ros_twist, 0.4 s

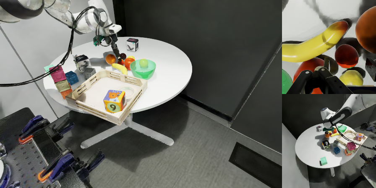R 755 263 50, 15 -22 -96, 55 83 -10, 62. Camera 207 -418 487, 56 51 -66, 66 -75 -2

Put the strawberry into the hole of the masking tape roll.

twist: {linear: {x: 0.004, y: -0.009, z: -0.038}, angular: {x: 0.00, y: 0.00, z: 0.00}}
gripper: {position: 0.062}
